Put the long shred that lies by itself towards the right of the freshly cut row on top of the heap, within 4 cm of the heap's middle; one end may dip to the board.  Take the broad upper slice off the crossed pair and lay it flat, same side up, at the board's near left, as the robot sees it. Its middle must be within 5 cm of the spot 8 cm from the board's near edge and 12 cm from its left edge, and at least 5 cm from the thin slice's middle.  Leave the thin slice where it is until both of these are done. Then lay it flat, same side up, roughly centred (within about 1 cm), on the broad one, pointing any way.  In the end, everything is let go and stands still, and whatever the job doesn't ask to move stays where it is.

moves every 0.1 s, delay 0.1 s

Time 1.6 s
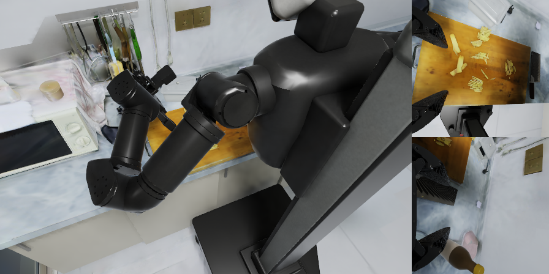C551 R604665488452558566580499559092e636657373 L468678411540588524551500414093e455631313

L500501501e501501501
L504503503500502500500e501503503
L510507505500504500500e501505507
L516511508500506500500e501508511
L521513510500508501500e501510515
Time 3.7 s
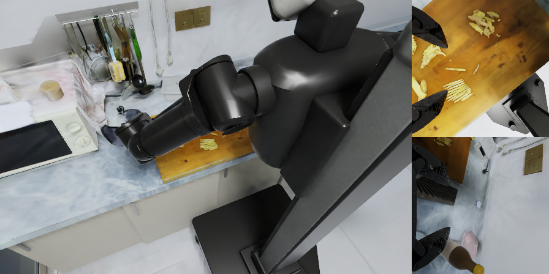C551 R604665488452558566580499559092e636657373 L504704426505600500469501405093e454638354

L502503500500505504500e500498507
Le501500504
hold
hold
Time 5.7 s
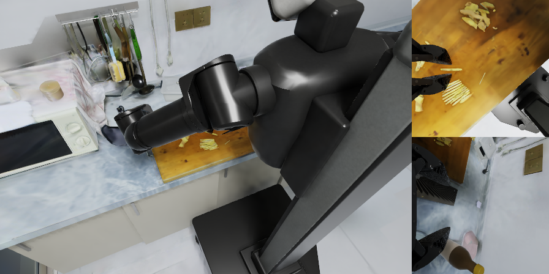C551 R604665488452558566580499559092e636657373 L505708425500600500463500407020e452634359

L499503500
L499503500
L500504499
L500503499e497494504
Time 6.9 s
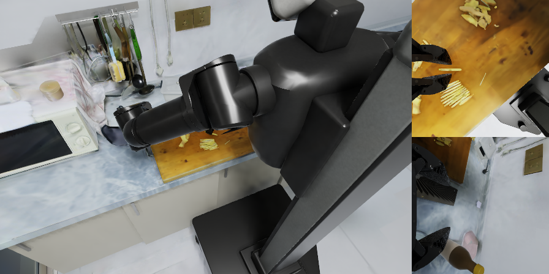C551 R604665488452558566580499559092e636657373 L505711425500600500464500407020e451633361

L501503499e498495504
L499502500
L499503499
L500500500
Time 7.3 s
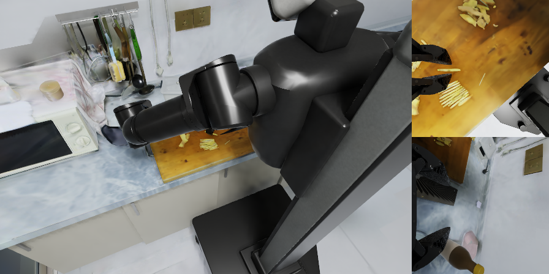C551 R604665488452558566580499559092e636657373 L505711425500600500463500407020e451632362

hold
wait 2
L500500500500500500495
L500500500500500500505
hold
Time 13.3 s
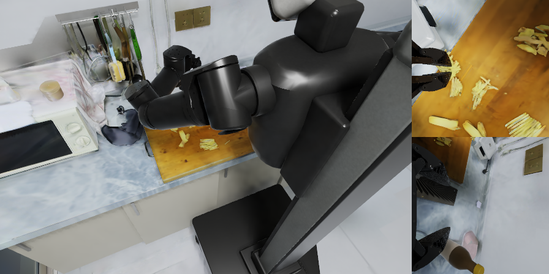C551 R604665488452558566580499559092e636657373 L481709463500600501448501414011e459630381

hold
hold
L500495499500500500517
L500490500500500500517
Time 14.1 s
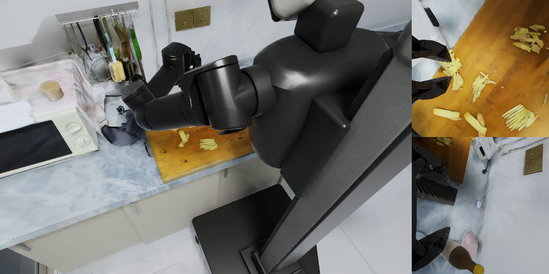C551 R604665488452558566580499559092e636657373 L481704460500600500448500414033e457629379

hold
hold
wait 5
L497499500501503501500e497497499
L492499497503511503500e489489495
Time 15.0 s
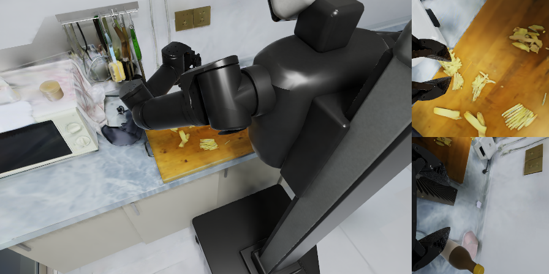C551 R604665488452558566580499559092e636657373 L481703460499600501447500415034e454626378

L485499488505520506500e479479489
L481502473504526506500e473472481
L482506456500529504500e471468475
L484510440496528502500e473467472
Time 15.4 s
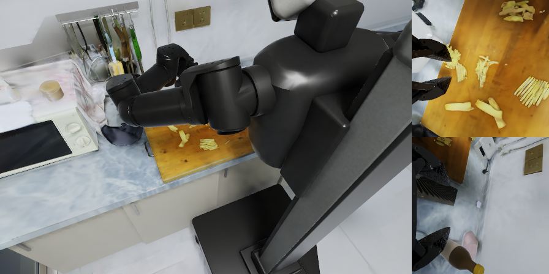C551 R604665488452558566580499559092e636657373 L476703453495600508424502435034e447618372

L488510433494524499500e477470471
L493508437493517497500e484477473
L496504457494509497500e491486483
L499502482497504499500e497494493
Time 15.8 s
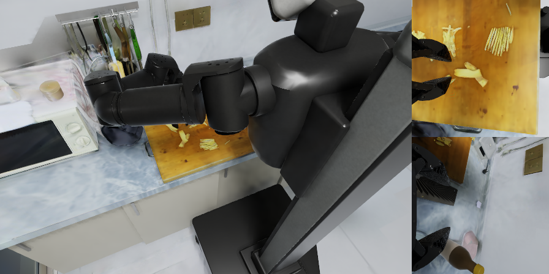C551 R604665488452558566580499559092e636657373 L472707429499600501408500461035e438608362

L500500497
hold
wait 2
L501502499
L501503498
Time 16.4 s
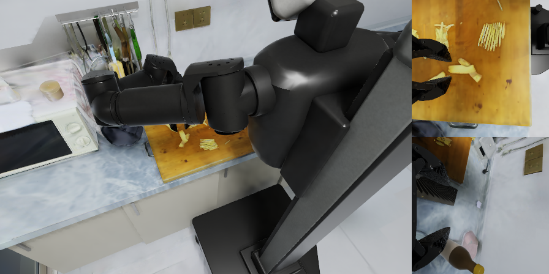C551 R604665488452558566580499559092e636657373 L472707426500600500407500463035e438607361

L501504498
L501504498
L500504498
L500504498
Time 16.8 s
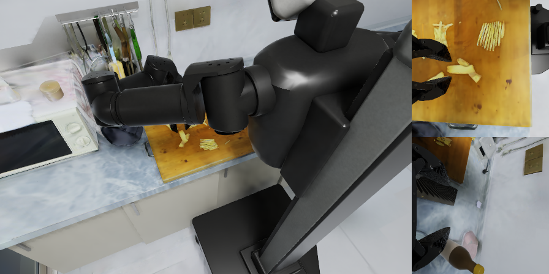C551 R604665488452558566580499559092e636657373 L472708425500600500407500464035e438607361

L500504498
L500504498
L500504498
L500505499
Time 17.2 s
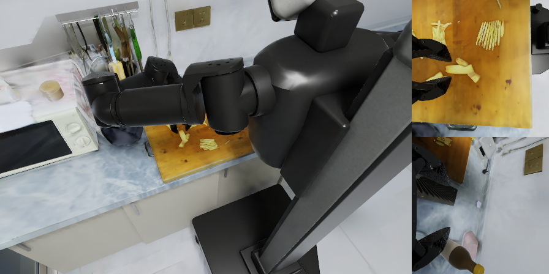C551 R604665488452558566580499559092e636657373 L472709425500600500407500464035e438607361

L500505499
L500504499
L500504499
L500504499
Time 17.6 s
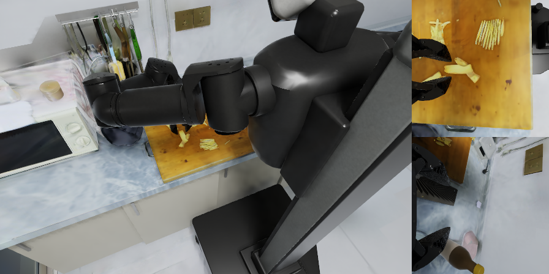C551 R604665488452558566580499559092e636657373 L472710425500600500407500464035e438608361

L500505499
L500504500
L500503500
L500503499
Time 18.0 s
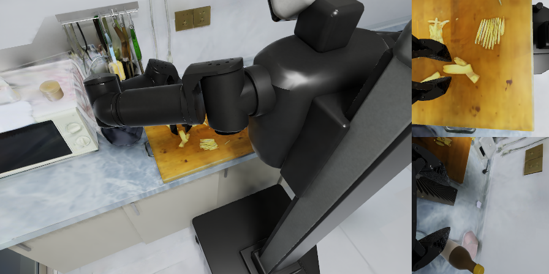C551 R604665488452558566580499559092e636657373 L472711425500600500407500464035e438608361

L500504499
L500504499
L500503500
L500500500
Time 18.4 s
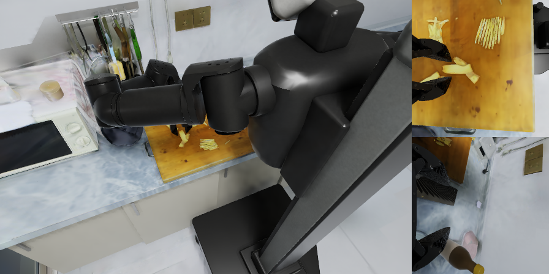C551 R604665488452558566580499559092e636657373 L472712425500600500407500464035e438609361

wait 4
L500499500
L500499500500500500478
L500500501500500500478
L500500501500500500482
L501500500500500500492
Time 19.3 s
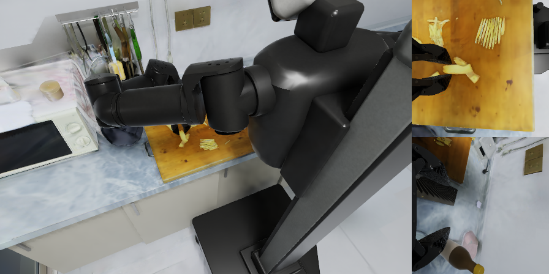C551 R604665488452558566580499559092e636657373 L472711425500600500407500464021e438608361

L501500500500500500494
L501500500500500500494
L500500500500500500494
L500495500500500500504
L500490499
L500482496
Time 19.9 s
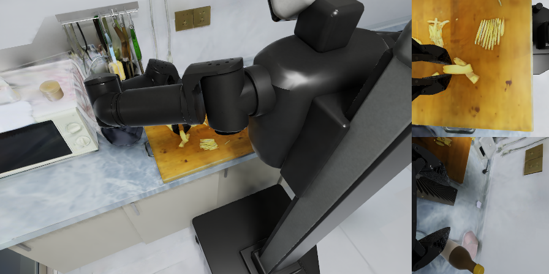C551 R604665488452558566580499559092e636657373 L473711425500600499407500463020e438608361

L500476492
L499484496
L498494501
L499498501
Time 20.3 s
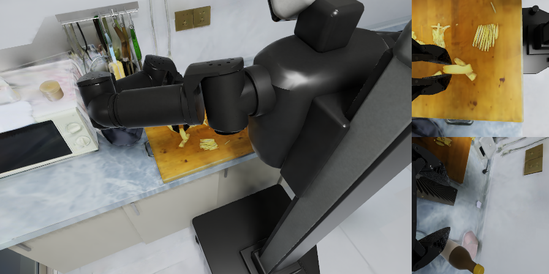C551 R604665488452558566580499559092e636657373 L473705422500600499407500464020e437606358

L499498501
L499498502
L499499502
hold
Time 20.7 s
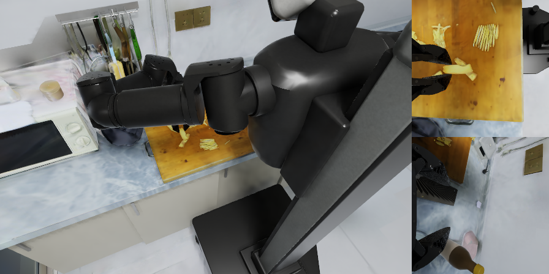C551 R604665488452558566580499559092e636657373 L473704422500600500407500464020e437605358

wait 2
L501500495501504500500e499499497
L505502483501514500500e497497491
L511504465501523500500e496495485
L512505454500527500500e496493481
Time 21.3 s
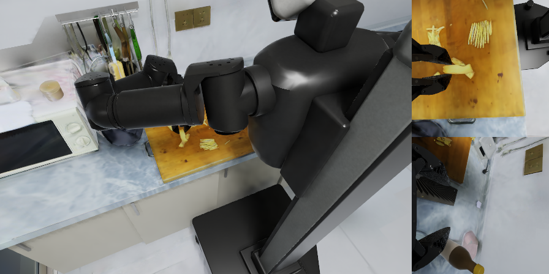C551 R604665488452558566580499559092e636657373 L474705418499600502403500477020e436605355

L510504452498525499500e496494482
L506502466497516499500e498496488
L503501485498506500500e499498496
L501500496
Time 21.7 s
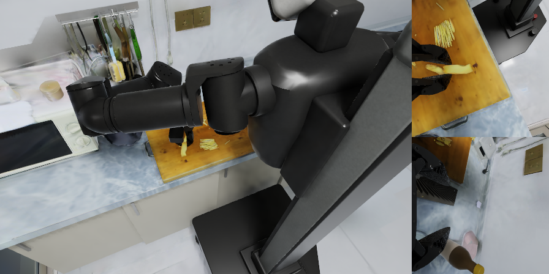C551 R604665488452558566580499559092e636657373 L477706403500600500400500505020e435603350

hold
hold
hold
hold
hold
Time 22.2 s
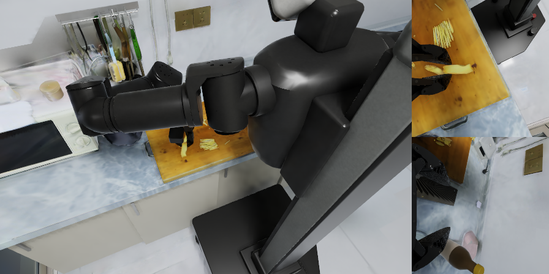C551 R604665488452558566580499559092e636657373 L477706403500600500400500506020e435602349

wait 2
L501504495
L502507491
L504507489
L503508491
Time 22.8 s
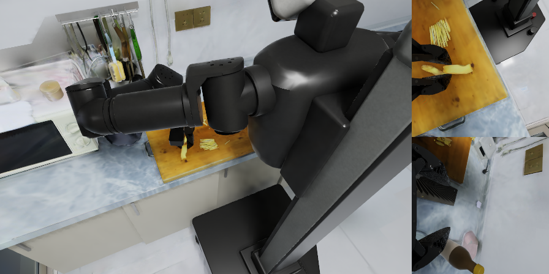C551 R604665488452558566580499559092e636657373 L477707401500600500400500506020e435603348

L503509494
L502506495
L502504497
L501505499
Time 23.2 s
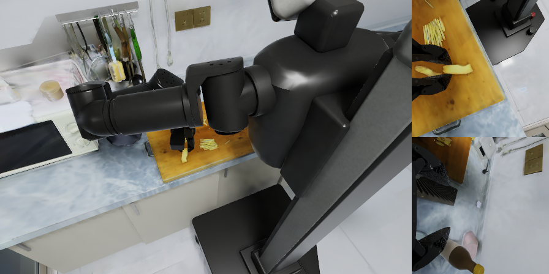C551 R604665488452558566580499559092e636657373 L477710399500600500400500506020e435603347

L501505499
L501503499
L502502500500500500514
L501502500500500500512
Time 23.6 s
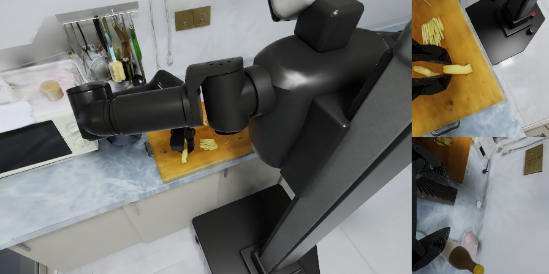C551 R604665488452558566580499559092e636657373 L477711399500600500400500506021e435604347

L501501499500500500509
hold
hold
hold
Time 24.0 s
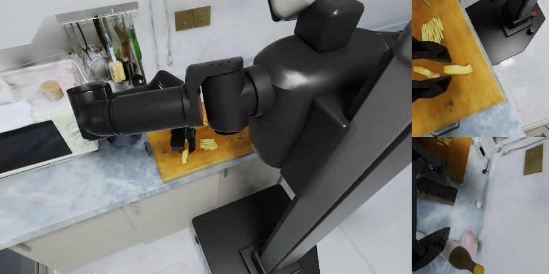C551 R604665488452558566580499559092e636657373 L478711399500600500400500506029e435604347

hold
L500495500
L500490500
L499482507
L499477513
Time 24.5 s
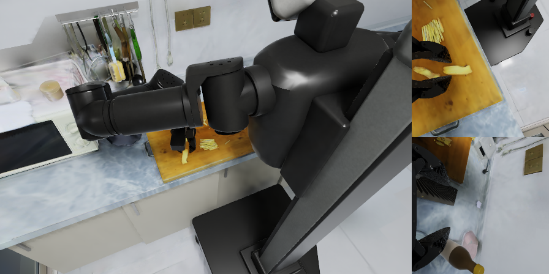C551 R604665488452558566580499559092e636657373 L478709398500600499400500506029e435603347

L498485512
L499495507
L499499502
L500499502
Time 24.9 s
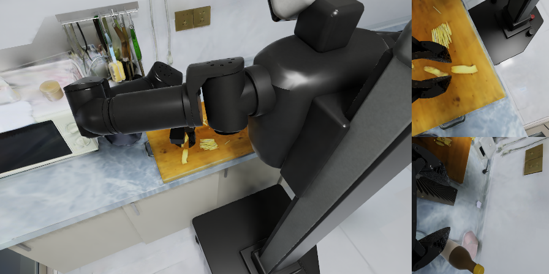C551 R604665488452558566580499559092e636657373 L478704401500600500400500506029e434602348

L499499502
L499499502
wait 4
L501501505501504499500e501501505
L502504517502513499500e503504517
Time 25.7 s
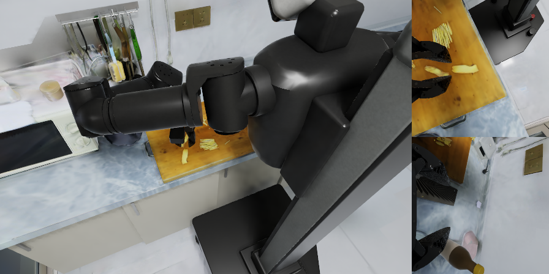C551 R604665488452558566580499559092e636657373 L478704402500600500400500507029e435602349

L501505529502520499500e506508531
L500504533501522500500e508509537
L497503528499519501500e509508534
L498501518498512501500e507505524
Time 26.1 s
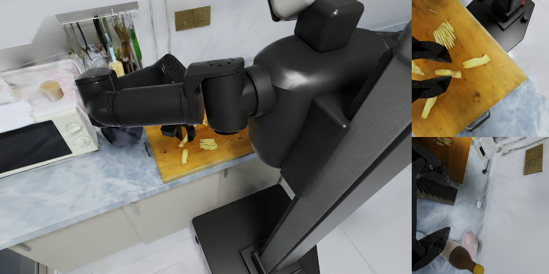C551 R604665488452558566580499559092e636657373 L477706412501600501406500535029e437604359

L499500509499505501500e503502511
L500500502
hold
hold
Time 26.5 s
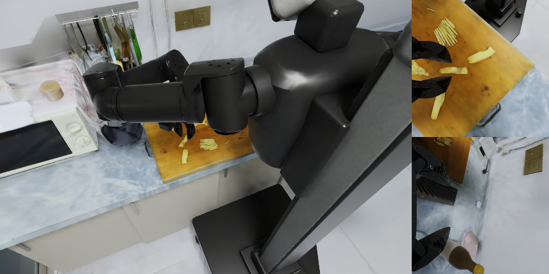C551 R604665488452558566580499559092e636657373 L477706415500600500409500542029e438605364

hold
L500502500
L499503500
L499504500
L500503499
L501504499
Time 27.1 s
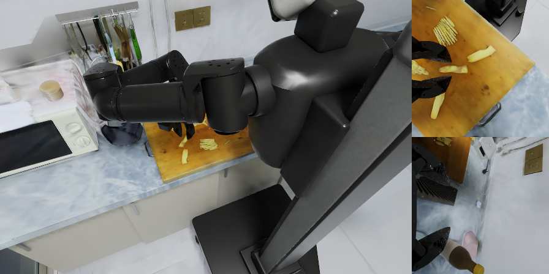C551 R604665488452558566580499559092e636657373 L476707415500600500409500542029e438606365

L501505499
L501505498e499496501
L500504498e499494501
L499503499
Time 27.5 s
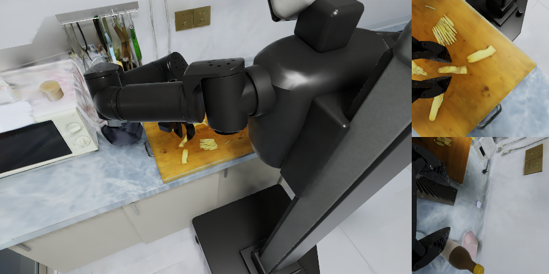C551 R604665488452558566580499559092e636657373 L476709415500600500409500542029e439605365

L500503500
L501504500
L501503499
L501504498
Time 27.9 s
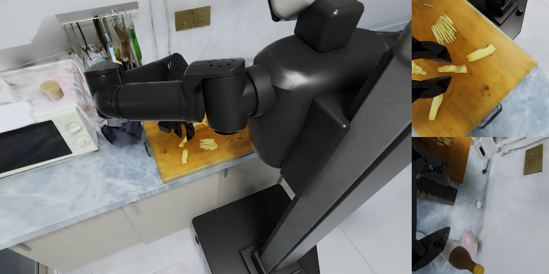C551 R604665488452558566580499559092e636657373 L476709416500600500409500542029e439605365

L501505498
L501506498
L501504498
L501503498
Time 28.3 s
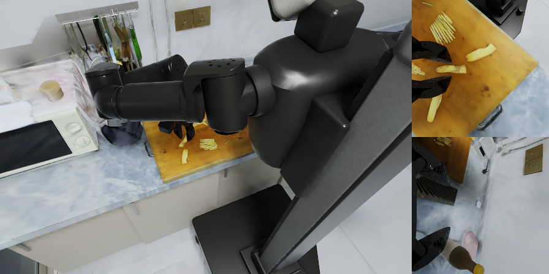C551 R604665488452558566580499559092e636657373 L476710416500600500409500542029e439605366

L501503499
L501504499
L500504498e499496501
L500504498e499496501
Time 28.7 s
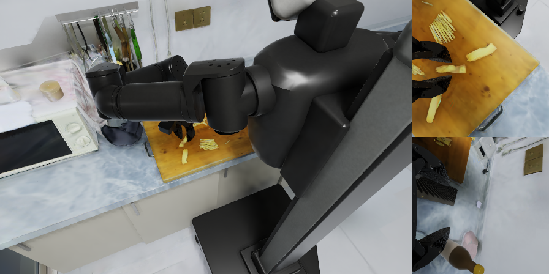C551 R604665488452558566580499559092e636657373 L476711416500600500409500542029e439605366

L499503499
L500504499
L500500500
hold
hold
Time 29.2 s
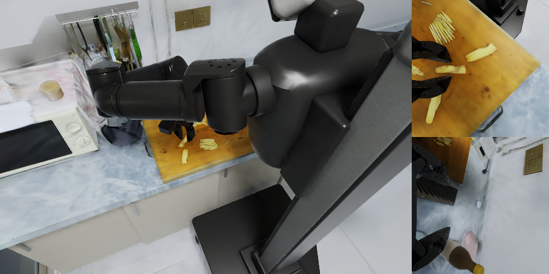C551 R604665488452558566580499559092e636657373 L476712416500600500409500542029e439605366

hold
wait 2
L500500500500500500481
L500500500500500500481
L500500500500500500484
